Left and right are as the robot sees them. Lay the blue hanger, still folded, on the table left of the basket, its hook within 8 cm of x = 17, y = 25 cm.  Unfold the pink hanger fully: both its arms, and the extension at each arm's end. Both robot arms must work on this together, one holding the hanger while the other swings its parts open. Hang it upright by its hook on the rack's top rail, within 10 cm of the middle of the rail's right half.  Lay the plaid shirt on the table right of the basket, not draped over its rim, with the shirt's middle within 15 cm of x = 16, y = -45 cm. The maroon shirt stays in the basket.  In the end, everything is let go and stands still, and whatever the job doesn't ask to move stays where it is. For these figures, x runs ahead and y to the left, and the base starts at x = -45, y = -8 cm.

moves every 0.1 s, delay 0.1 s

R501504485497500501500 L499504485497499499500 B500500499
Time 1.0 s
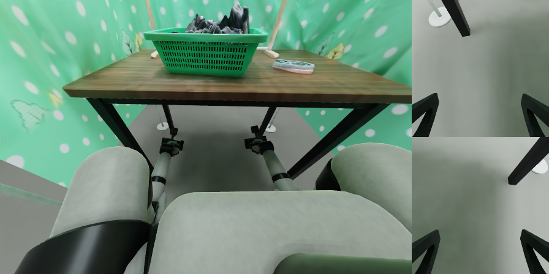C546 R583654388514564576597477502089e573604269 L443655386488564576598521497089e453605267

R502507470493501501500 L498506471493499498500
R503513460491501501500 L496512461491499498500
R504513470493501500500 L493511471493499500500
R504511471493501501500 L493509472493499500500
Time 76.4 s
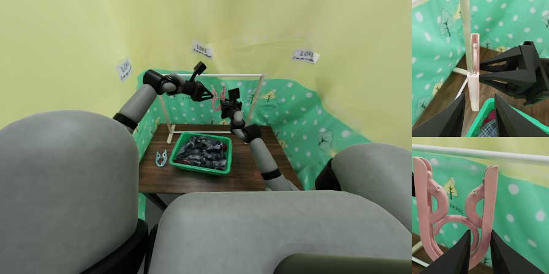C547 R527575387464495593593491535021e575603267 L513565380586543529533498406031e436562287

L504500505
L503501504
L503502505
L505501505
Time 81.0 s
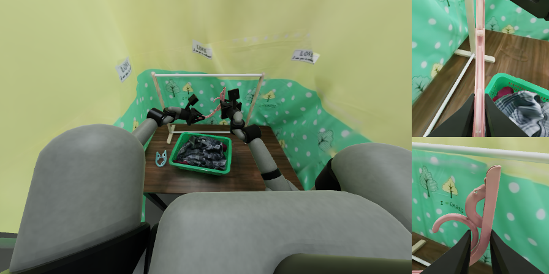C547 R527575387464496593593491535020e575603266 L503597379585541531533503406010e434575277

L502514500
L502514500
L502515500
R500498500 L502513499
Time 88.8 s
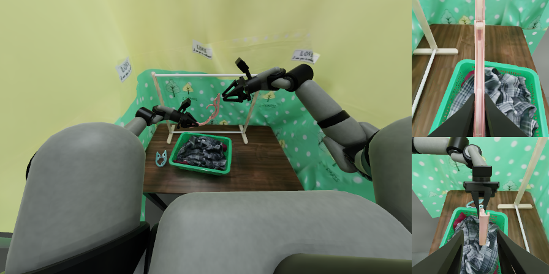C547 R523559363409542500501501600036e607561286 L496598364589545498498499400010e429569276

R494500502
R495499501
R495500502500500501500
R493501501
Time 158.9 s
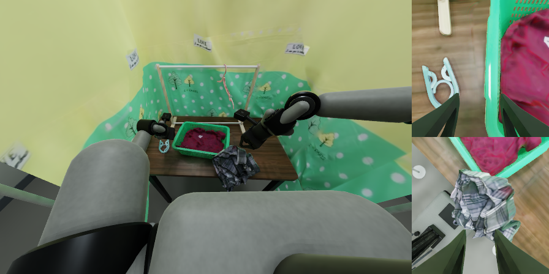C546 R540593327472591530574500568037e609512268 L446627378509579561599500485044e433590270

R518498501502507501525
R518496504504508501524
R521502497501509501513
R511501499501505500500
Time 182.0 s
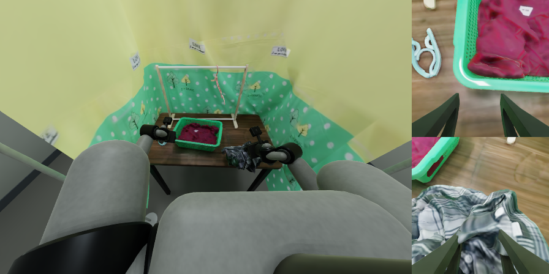C546 R560626351485571568595492530039e600599247 L445635376507579561599500489044e437592266

hold
hold
hold
hold
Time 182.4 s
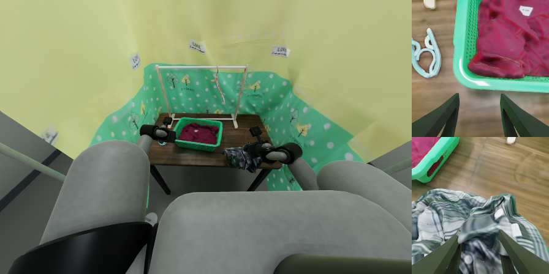C546 R560626351485571568595492530039e600599247 L445635376507579561599500489044e437592266

hold
hold
hold
hold
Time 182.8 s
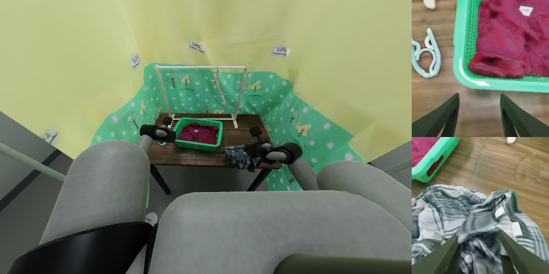C546 R560626351485571568595492530039e600599247 L445635376507579561599500489044e437592266

hold
hold
hold
hold
hold
R499498499
hold
hold
hold
hold
R499498499
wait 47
R503498504
R505497508499501501490
R509497515e490505512
R512495519499501501490e488506515
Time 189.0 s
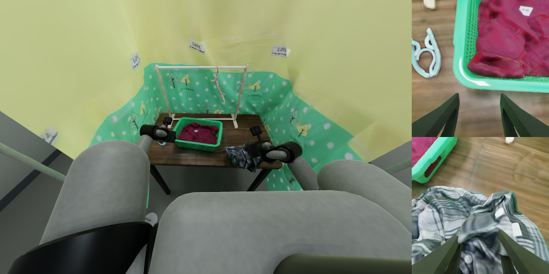C546 R561626353485572568595492529039e599599249 L445635376507579561599500489044e437592266

R514495522499502501490
R516495523499502500490
R517494523499501500490
R516495523499501500490e496497519
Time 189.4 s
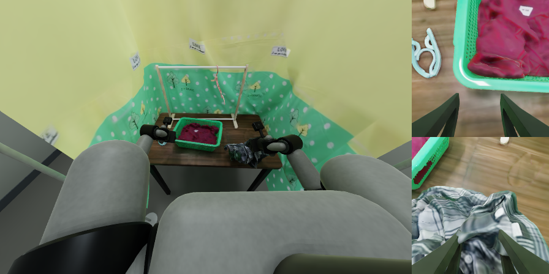C546 R565626360485574566596494528039e596600255 L445635376507579561599500488044e437592266

R516495523499501500490e495498519
R515495522499502501490
R516495522
R517494523499502500490
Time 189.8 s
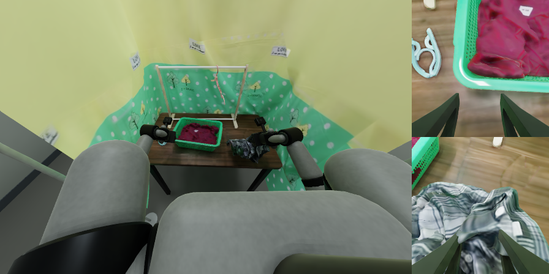C546 R570626369485575564596496527039e595598262 L445635376507579561599500488044e437592266

R515494525
R512494525499501501490
R509496525
R509497525499501501490
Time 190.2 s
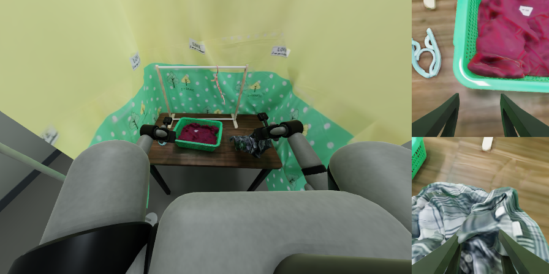C546 R576626378486577563597498525039e596594270 L445635376507579561599500488044e437592266

R508497526
R507496527500501500490
R506496527500501500490
R505497527500501501490
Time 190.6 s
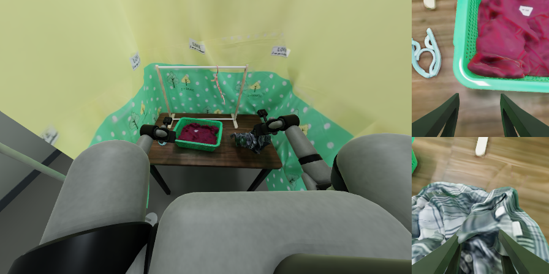C546 R578627387486578561597499523039e595590278 L445635376507579561599500488044e437592266

R505496527500501501490
R505496525
R503494518500500500490
R502496514
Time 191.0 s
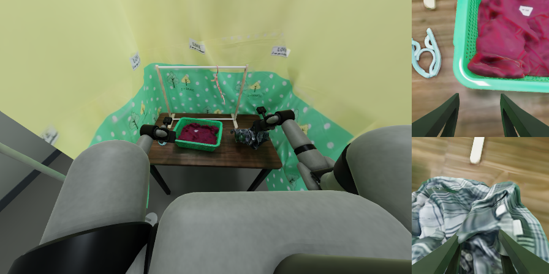C546 R580629396486579560598500522039e593585286 L445635376507579561599500488044e437592266

R502498514
R502499513500500501490
R501498509
R500496509
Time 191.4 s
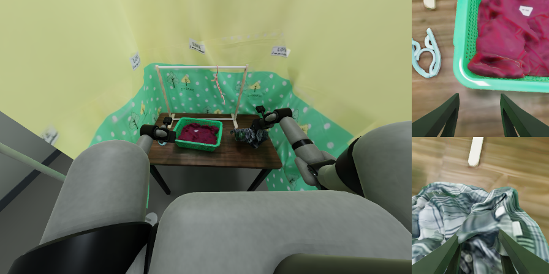C546 R580630400486580559598501521039e591582290 L445635376507579561599500488044e437592266

R500497509
R500499509
R501500509
R500498506
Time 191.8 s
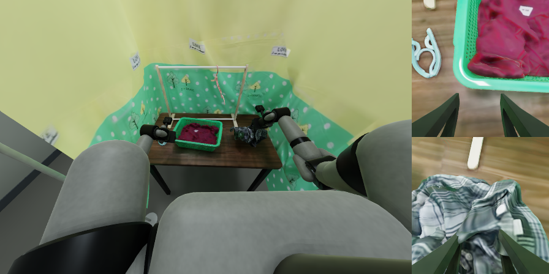C546 R580631402486579559598502521039e590581292 L445635376507579561599500488044e437592266

R500495504
R500495503
R500495503
R501496502
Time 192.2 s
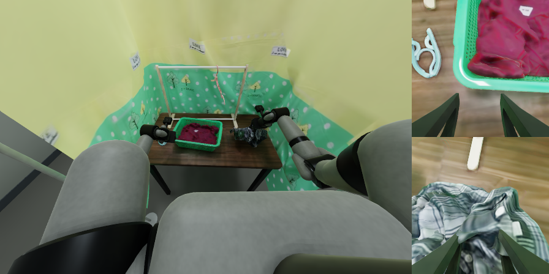C546 R580631403486579559598502521039e589580293 L445635376507579561599500488044e437592266

R501495502
R501496502
R501497501
R501498501
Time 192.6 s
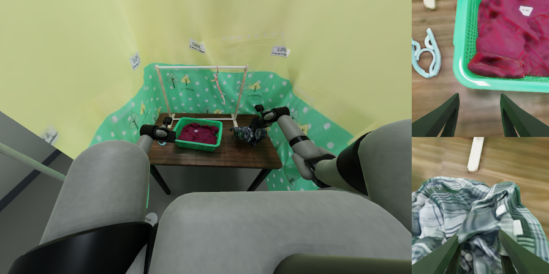C546 R580630403486579560598502522039e589580293 L445635376507579561599500488044e437592266

hold
hold
R500502500
R500505500
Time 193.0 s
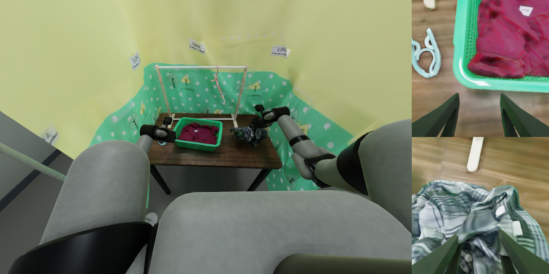C546 R580630404486579560598501522039e589580293 L445635376507579561599500488044e437592266

R500506499
R499507499
R498508499
R498508498
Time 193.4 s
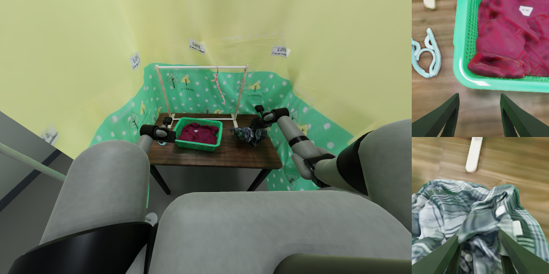C546 R581632404486579560598501522039e589580293 L445635376507579561599500488044e437592266

R498509498
R499510498
R498510498
R499510497
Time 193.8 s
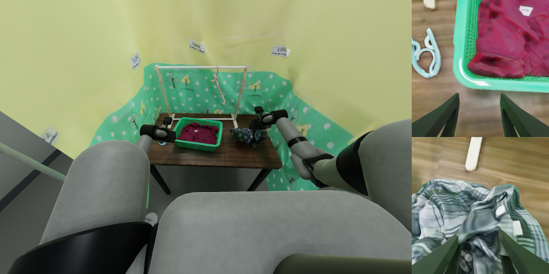C546 R581634404486579560598501522039e588580294 L445635376507579561599500488044e437592266

R498510498
R498509498
R498512496
R499513496
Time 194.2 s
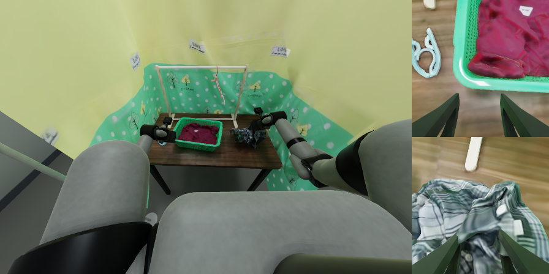C546 R580636405486578561598501522039e588580294 L445635376507579561599500488044e437592266

R499513495
R499513495
R500513496499501500490
R500513495
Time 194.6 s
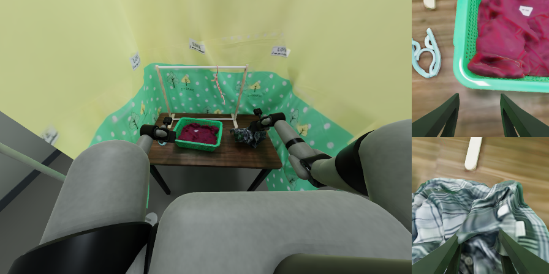C546 R580638405486578561598501522039e587581294 L445635376507579561599500488044e437592266

R500514494
R500517493497501500490
R500500500500500500490
R500500500
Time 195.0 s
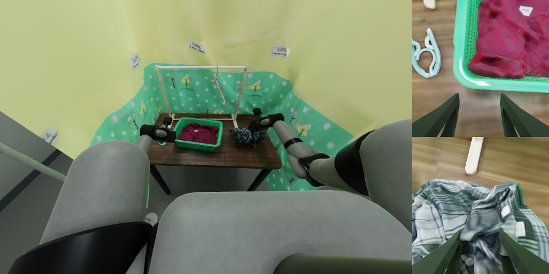C546 R580638407486576563598500522039e586581295 L445635376507579561599500489044e437592266

R500502499
R500505497
R501505496
R501505496
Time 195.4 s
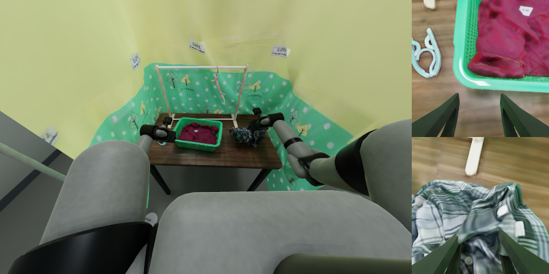C546 R579637407486576563598500522039e586580295 L445635376507579561599500488044e437592266

R501505496
R501505496
R501505496499500500534
R501503497499500500534
R500503498499500500530
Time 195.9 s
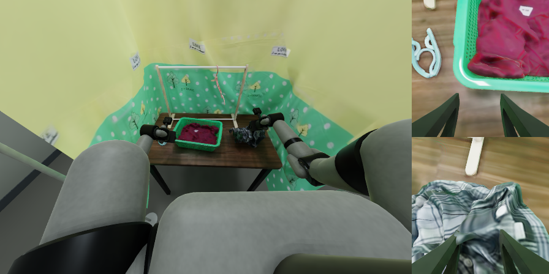C546 R579638407486576563598500522052e586581295 L445635376507579561599500488044e437592266

R500501499500500500510
hold
hold
hold
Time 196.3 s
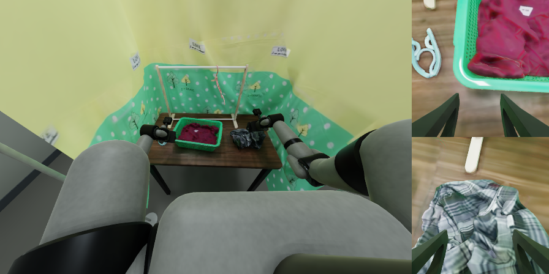C546 R580639407486577563598500522071e586581294 L445635376507579561599500488044e437592266

R500489498
R500480495
R503475493
R504477492
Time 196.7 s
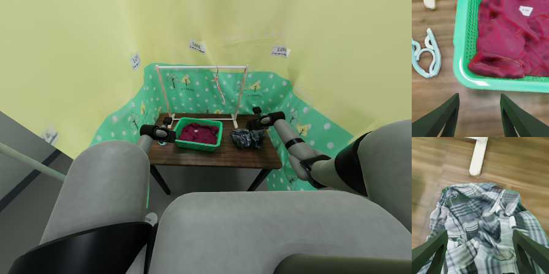C546 R578634406485576563597500524071e588581293 L445635376507579561599500488044e437592266

R504475487498502500500
R502472484497501500500
R499470482497501500500
R499470479496501500500
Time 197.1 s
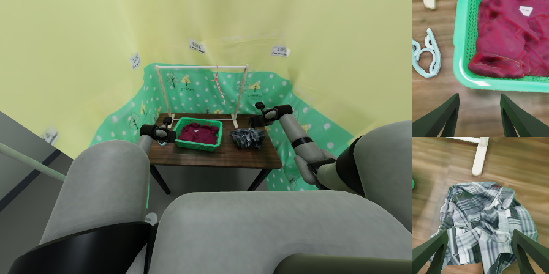C546 R578623400485578561597501523071e591582290 L445635376507579561599500488044e437592266

R496471477496501500500
R496471478496501500500
R498484487
R499495496
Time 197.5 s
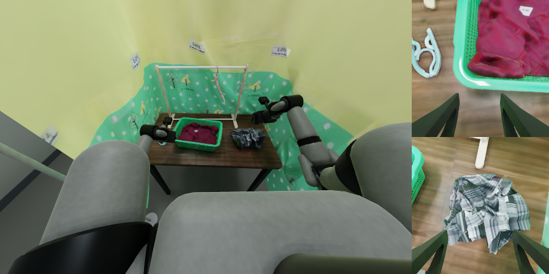C546 R577612392487581557598501522071e593583288 L445635376507579561599500488044e437592266

hold
hold
hold
hold
hold
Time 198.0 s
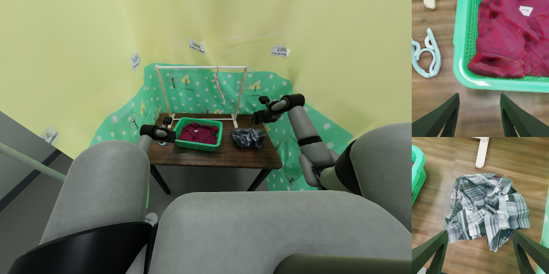C546 R577611391487581557598501522071e593583288 L445635376507579561599500488044e437592266

hold
hold
hold
hold
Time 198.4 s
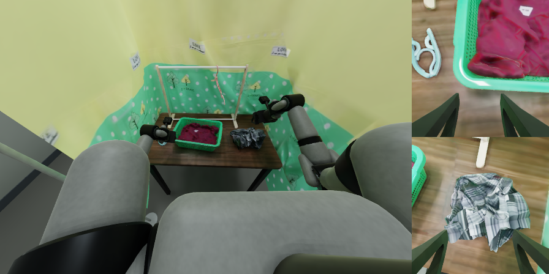C546 R577611391486581557598501522071e593583288 L445635376507579561599500488044e437592266

hold
hold
hold
hold
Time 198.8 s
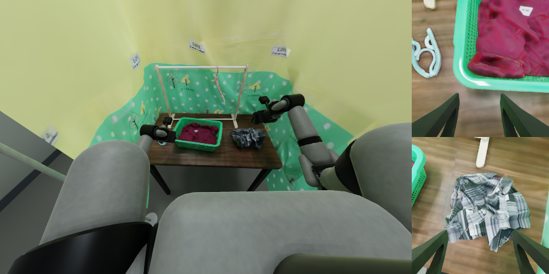C546 R577611391486581557598501522071e593583288 L445635376507579561599500488044e437592266

hold
hold
hold
hold
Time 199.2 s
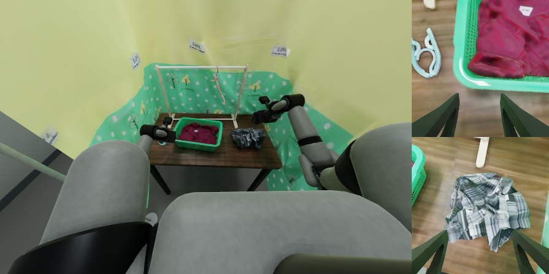C546 R577611391486581557598501522071e593583288 L445635376507579561599500488044e437592266

done
